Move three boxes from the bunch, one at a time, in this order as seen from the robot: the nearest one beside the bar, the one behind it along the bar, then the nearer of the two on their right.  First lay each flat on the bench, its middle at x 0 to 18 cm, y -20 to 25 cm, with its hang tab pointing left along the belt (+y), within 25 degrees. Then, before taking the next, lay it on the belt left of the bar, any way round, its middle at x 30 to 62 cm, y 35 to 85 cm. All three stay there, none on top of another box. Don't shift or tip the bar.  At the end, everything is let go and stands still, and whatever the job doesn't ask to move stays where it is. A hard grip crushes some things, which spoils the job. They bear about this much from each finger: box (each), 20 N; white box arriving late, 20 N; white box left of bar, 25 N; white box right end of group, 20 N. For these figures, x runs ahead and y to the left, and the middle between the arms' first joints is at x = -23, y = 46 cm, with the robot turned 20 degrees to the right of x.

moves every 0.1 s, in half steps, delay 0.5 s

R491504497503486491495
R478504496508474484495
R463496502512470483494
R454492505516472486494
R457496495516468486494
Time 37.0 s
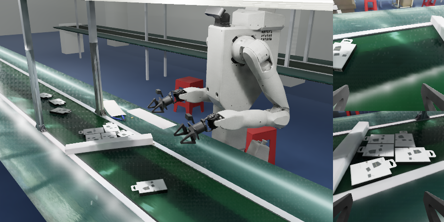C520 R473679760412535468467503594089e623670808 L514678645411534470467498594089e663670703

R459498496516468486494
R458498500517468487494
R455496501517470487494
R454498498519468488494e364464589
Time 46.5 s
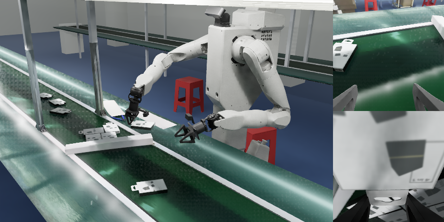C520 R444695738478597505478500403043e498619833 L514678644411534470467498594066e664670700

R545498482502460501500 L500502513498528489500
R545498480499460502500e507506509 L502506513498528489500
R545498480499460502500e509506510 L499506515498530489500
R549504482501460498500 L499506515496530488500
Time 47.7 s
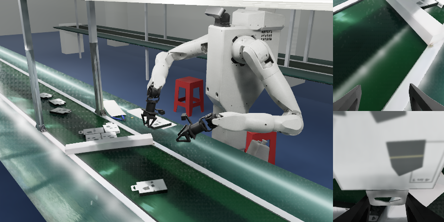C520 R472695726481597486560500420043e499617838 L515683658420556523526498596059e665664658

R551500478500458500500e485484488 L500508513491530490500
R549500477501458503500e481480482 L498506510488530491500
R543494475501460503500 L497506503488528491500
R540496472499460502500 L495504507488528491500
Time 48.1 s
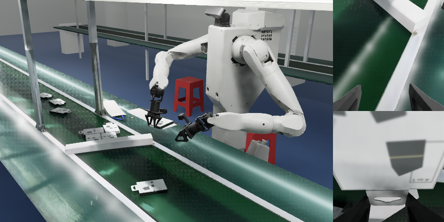C520 R480695722486597481580499439043e498616837 L515685662431563537546498589059e661659642

R545504476500460500500 L495504507488528493500
R547514481500460500500 L495502507487528495500
R542510477499458502500 L494504506489528496500
R534516476499460504500 L494504506489528496500e447472453
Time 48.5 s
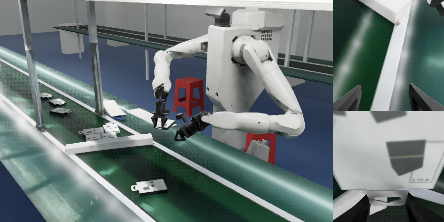C520 R490695718492597478594499465043e496614835 L516687667446569547564498577059e654655630

R531522479499460502500 L494504506487528495500e445474457
R517516487499476502500e499516485 L493496495490516498500
R503516491501480503500e503520491 L488494493491512501500
R507530498500478500500 L496504505492516497500
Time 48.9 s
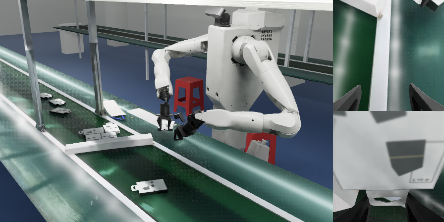C520 R499698714500597476600498493042e492611830 L517689672460575553578498562059e645650620

R517546512505476498500 L501508509493518495500
R506518496499486502500 L491496497496510501500
R496504488499492504500 L493498495495508502500
R496510494499492502500 L498502499494508500500
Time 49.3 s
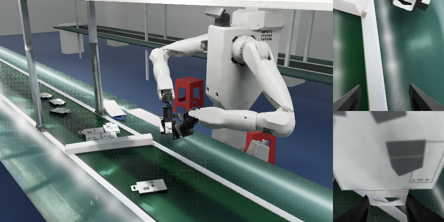C520 R502699709503596473599501515042e490609825 L516690673469579553586500550059e637647614

R502518501500492500500 L498502499494510498500
R504520501500492500500 L499502502494510498500
R508520503501492498500 L496500499494508500500
R506520500501492498500 L496500501496508501500
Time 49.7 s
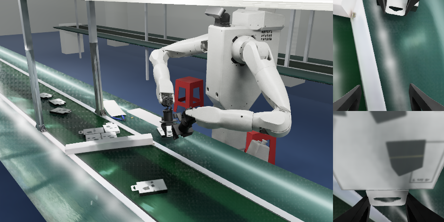C520 R505706711507597476597500526042e490610823 L517691676476581553591499542059e633646613

R506514502 L497500501497506501500
R506508502502498501528 L497500497
R506506502502500501528 L499500496
R504504499500498500517
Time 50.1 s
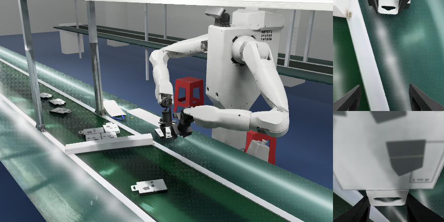C520 R504708711508597476595500530042e490611822 L517692676480583552593499536059e630646612

R508506503
R506504502
R506502502
hold
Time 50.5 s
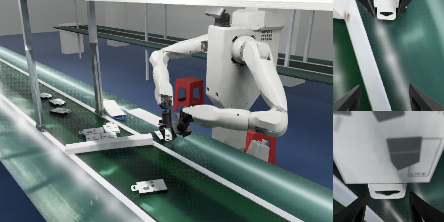C520 R504710711508597477595500532068e490612822 L517691677482584551594500533059e629646612

hold
hold
R502488501 L495502515
R500476500 L487502529
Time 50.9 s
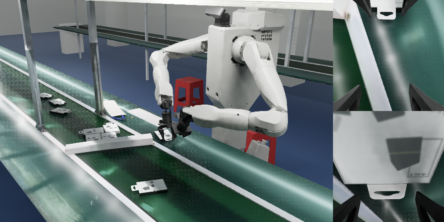C520 R504710711508597477594500533069e490612822 L517691677482584551594500533059e628646612

R500450500 L482500544
R491428501 L479496552
R488446498 L486496533
R464464506503518503500e498480512 L485496531
R450474516508536503500e499484515 L483498536
R437476522508540503500 L480498548
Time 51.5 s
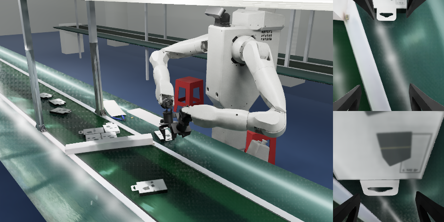C520 R506707711510597477594499534069e490611822 L515692681482584551594500533059e626647613

R429478521508540503500 L480496556
R422480516508540503500 L479496552
R420482516508540503500 L476498549
R426488518510540502500 L476498549
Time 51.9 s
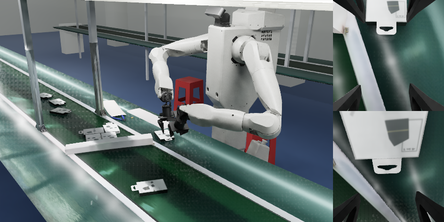C520 R502698712506597479597499523069e488606824 L512693687482585550594500533059e622651617

R431492522511540500500 L478498549502498501500
R431492522511538500500 L478502549e474528542
R427488518511538500500 L478506549e476528544
R433488516509536499500 L483512547
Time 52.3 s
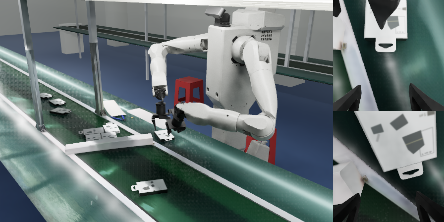C520 R489695715500598482600499494069e487600825 L509693697482584551595500533059e616655622

R443490511507530498500 L488516538
R455494507503524499500 L489516526
R475496504502512501500 L490508511
R480496503503510499500 L494512504
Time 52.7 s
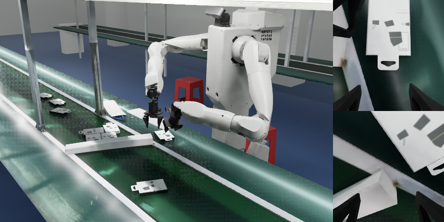C520 R476694720497599489594499465069e486598825 L504693706481584551594501534059e611659628

R480494503501512498500 L497518501e508512518
R473494503502512501500e503512503 L499522502e512514521
R475492504502512501500e505514504 L507520511
R483498505501510498500 L504518506
